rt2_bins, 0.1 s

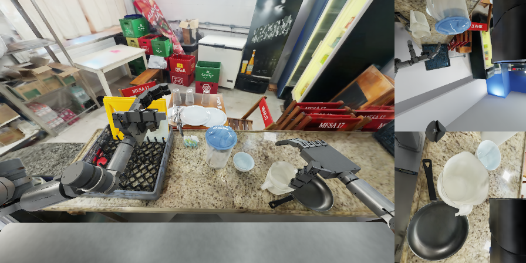R 315 -442 226, -8 12 -99, -80 58 13, 162, tips -101 4 163, -213 -171 119, -193 -198 119, -51 -80 42, -35 -101 42. L 430 117 469, -9 -99 11, 86 -13 -49, 168, tips -105 4 160, -204 186 113, -182 211 113, -47 84 40, -28 104 40. Base. Camera 35 1 789, 68 -1 -73, 0 -100 1

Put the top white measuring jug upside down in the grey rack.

0 129 125 123 128 126 128 0 128 128 128 128 128 128 128 128 128 128 128 128 128 128 128 128 128 128 128 128 128 0 128 128 128 128 128 128 128 128 128 128 128 128 128 128 128 128 128 128
